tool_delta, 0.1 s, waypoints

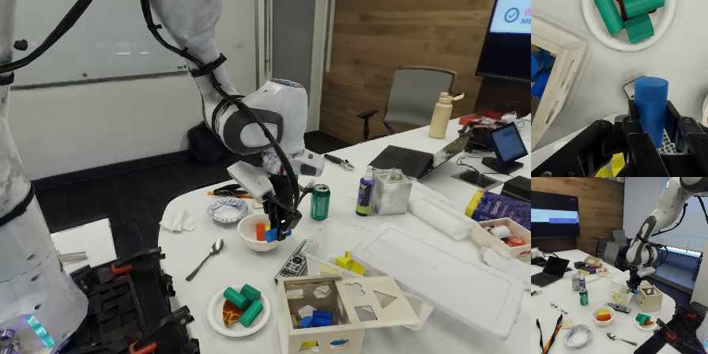R 29 456 611, -3 100 0, -51 -1 86, 28. Camera 651, 0 45 89, 100 0 0

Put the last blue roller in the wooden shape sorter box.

R500412489501498468473
